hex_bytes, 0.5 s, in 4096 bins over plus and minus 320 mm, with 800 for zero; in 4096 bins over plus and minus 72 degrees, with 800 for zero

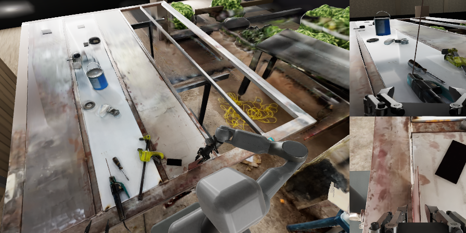R 154 1101 508, -45 87 -22, -43 0 90, 29. L -396 1035 147, -5 24 97, 100 0 5, 89. Camera 1178, 0 77 64, 100 0 0

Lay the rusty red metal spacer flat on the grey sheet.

8047FA7FC7FC7FF7F8FFF800800800800800800000
